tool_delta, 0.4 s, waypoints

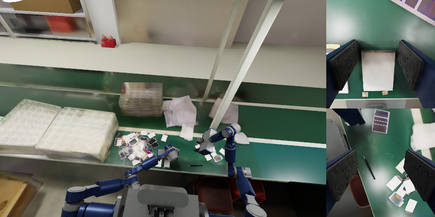R 263 972 491, -29 93 21, 38 -10 92, 58. L 67 1213 500, 3 99 15, 100 -2 -8, 49. Camera 1227, 2 76 65, 100 -3 0

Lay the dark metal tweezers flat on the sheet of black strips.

R500500500499501500499 L506496481500499500508
